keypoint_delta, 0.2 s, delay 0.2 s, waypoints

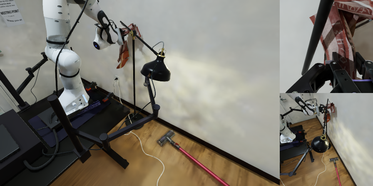R -143 436 1358, 57 0 82, 22 97 -15, 33. Camera 710, 0 65 76, 100 0 0

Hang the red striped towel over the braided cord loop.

R500497500505530495491466506
